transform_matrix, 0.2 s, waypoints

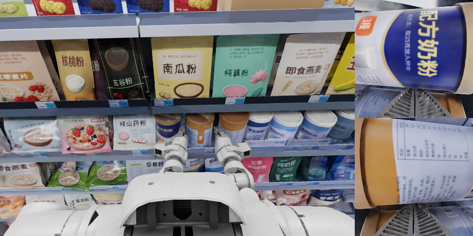R 605 -176 112, 98 8 -17, -17 -2 -98, 0. L 613 -19 113, 97 -17 -17, 17 -3 99, 0. Camera -104 2 795, 76 1 -65, -1 -100 -2
right matrix: 0.080 -0.172 0.982 0.605 -0.997 -0.018 0.078 -0.176 0.005 -0.985 -0.173 0.112; gripper: 0.000
left matrix: 0.175 0.165 0.971 0.613 0.984 -0.027 -0.173 -0.019 -0.002 0.986 -0.167 0.113; gripper: 0.000

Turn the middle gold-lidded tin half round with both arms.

right matrix: 0.084 -0.174 0.981 0.642 -0.996 -0.011 0.083 -0.172 -0.004 -0.985 -0.174 0.113
left matrix: 0.173 0.167 0.971 0.589 0.985 -0.027 -0.171 -0.020 -0.003 0.986 -0.169 0.112
